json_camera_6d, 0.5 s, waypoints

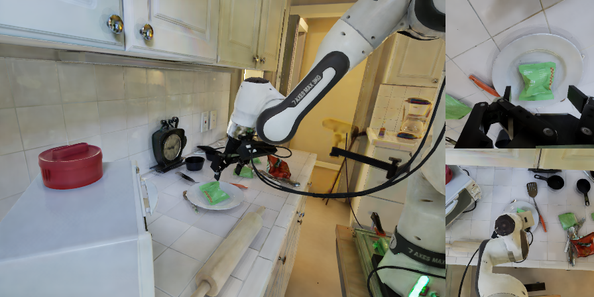R 14 97 826, -23 84 50, -79 14 -60, 86. Camera 448, 6 -95 -30
{"arm": {"position": [0.014, 0.097, 0.826], "rotation": [0.568, 0.531, -0.629, -0.790, 0.139, -0.597], "gripper": 0.086}}

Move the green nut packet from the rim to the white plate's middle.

{"done": true}
